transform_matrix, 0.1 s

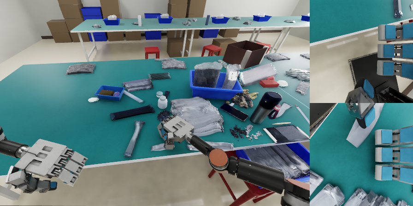R 542 -60 8, -6 3 -100, -99 -9 6, 13, tips -98 -71 132, -87 -92 122, -62 -109 119, -37 -125 115. L 310 350 81, 4 -3 -100, 31 -95 4, 18, tips -99 69 133, -89 99 125, -63 115 123, -36 126 115. Base. Head 0 41. Camera 126 1 652, 75 0 -66, 0 -100 1
right matrix: 0.087 -0.994 -0.059 0.542 -0.996 -0.088 0.032 -0.060 -0.037 0.056 -0.998 0.008; gripper: 0.013; thumb: -0.098 -0.071 0.132; index: -0.087 -0.092 0.122; middle: -0.062 -0.109 0.119; ring: -0.037 -0.125 0.115
left matrix: 0.950 0.310 0.037 0.310 0.312 -0.950 -0.032 0.350 0.025 0.042 -0.999 0.081; gripper: 0.018; thumb: -0.099 0.069 0.133; index: -0.089 0.099 0.125; middle: -0.063 0.115 0.123; ring: -0.036 0.126 0.115
base: 0.000 0.000 0.000
head: 0.000 0.717

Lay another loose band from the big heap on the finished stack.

right matrix: 0.087 -0.994 -0.059 0.543 -0.996 -0.089 0.030 -0.060 -0.035 0.056 -0.998 0.006; gripper: 0.015; index: -0.086 -0.092 0.122; middle: -0.062 -0.109 0.118; ring: -0.037 -0.124 0.115
left gripper: 0.019; thumb: -0.099 0.070 0.133; index: -0.089 0.099 0.124; middle: -0.063 0.114 0.123; ring: -0.035 0.126 0.115
